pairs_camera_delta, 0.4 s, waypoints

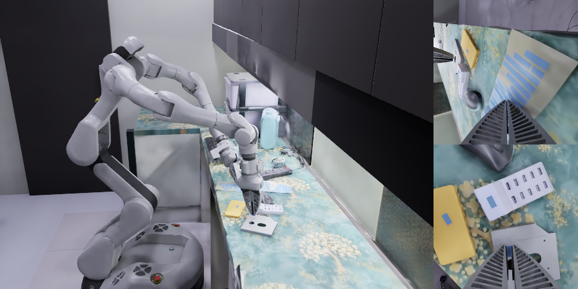R 154 278 1596, 11 94 31, 85 7 -52, 8. L 110 190 1917, 32 83 -46, -25 54 80, 0. Camera 854, 0 -94 -34

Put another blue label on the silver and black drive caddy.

R: position x=+5 y=+10 z=-8 rotation rx=-0.3 ry=+0.6 rz=-0.3 grip=-6 | L: position x=+0 y=+0 z=+0
